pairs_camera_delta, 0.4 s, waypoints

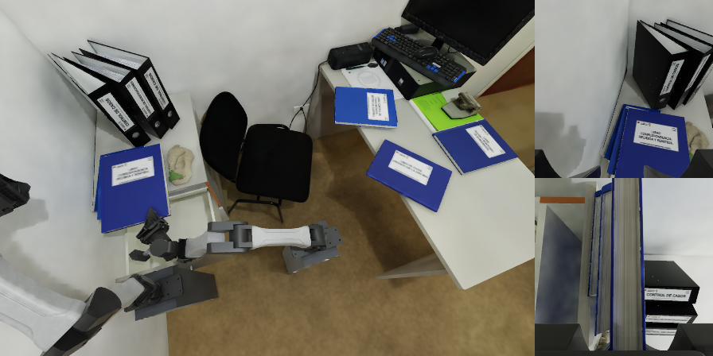R -448 130 906, -71 -64 30, -2 -41 -91, 26. L -591 33 538, -41 -51 76, 88 -43 19, 46. Camera 906, 0 -42 -91

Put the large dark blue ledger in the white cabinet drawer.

R: position x=+2 y=-12 z=-35 rotation rx=+1.0 ry=-3.6 rz=+1.8 grip=-26 | L: position x=+0 y=+0 z=+0 rotation rx=-0.4 ry=-0.3 rz=+0.3 grip=-1
